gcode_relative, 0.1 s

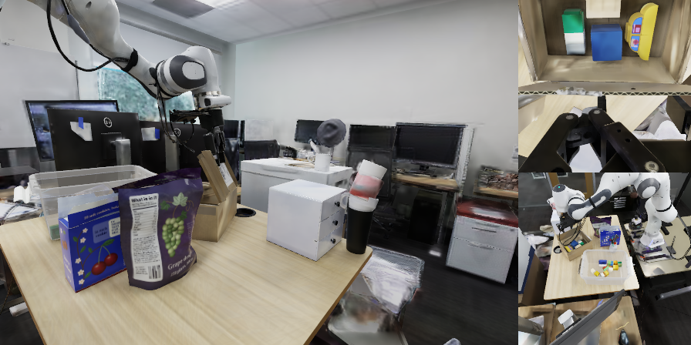R 710 -28 207, 10 -17 -98, 88 48 1, 63. Camera 126 -591 351, 80 56 -21, 58 -82 4

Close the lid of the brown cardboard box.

G91 G1 X-4.9 Y9.3 Z-8.7 A0.8 B0.3 C0.0 S62.2
